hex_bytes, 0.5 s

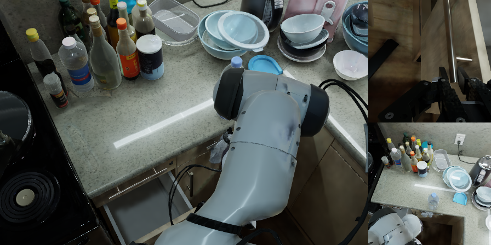R 31 1223 390, -68 72 -9, -46 -34 82, 20. Camera 1030, 0 83 55, 100 0 0

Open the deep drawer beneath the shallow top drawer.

8177A17E982081F823C78
